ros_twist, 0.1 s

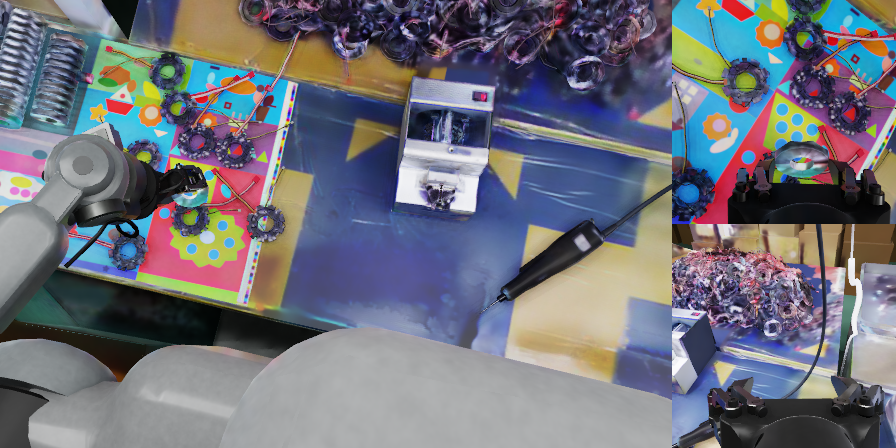R 297 -463 269, 78 28 -57, 34 -94 0, 89. L 298 297 67, 22 -13 -97, 54 -81 24, 60. Camera 108 12 1133, 18 4 -98, 23 -97 0

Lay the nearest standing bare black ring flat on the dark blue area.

right_twist: {linear: {x: 0.000, y: 0.000, z: 0.000}, angular: {x: 0.00, y: 0.00, z: 0.00}}
right_gripper: {position: 0.089}
left_twist: {linear: {x: -0.034, y: -0.160, z: -0.011}, angular: {x: -0.26, y: 0.40, z: 0.17}}
left_gripper: {position: 0.047}
